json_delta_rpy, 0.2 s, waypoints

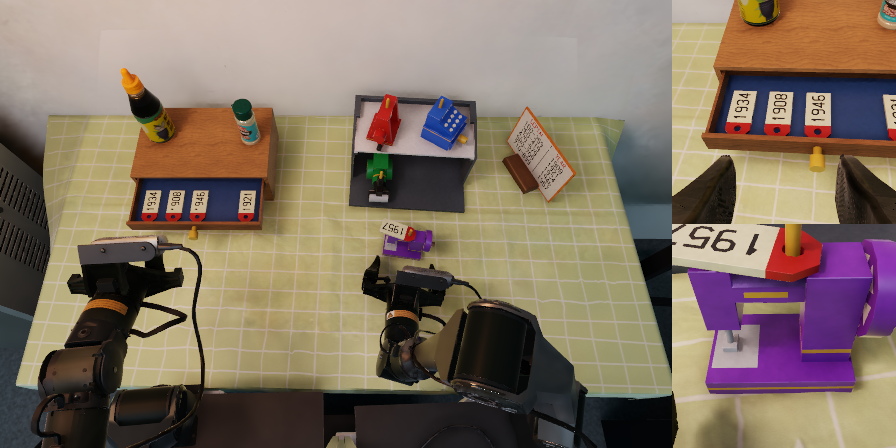R 265 -99 31, 86 -13 -50, -15 -99 -1, 98. L 215 317 246, 83 11 -55, 9 -99 -6, 41. Camera -13 19 861, 40 2 -91, 2 -100 -1

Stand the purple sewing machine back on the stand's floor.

{"right": {"position": {"x": 15.4, "y": 2.0, "z": -5.2}, "rotation": {"roll": 0.7, "pitch": -0.5, "yaw": 0.1}, "grip": 1.00}, "left": {"position": {"x": 0.0, "y": 0.0, "z": 0.2}, "rotation": {"roll": -0.1, "pitch": -0.1, "yaw": 0.0}, "grip": 0.42}}
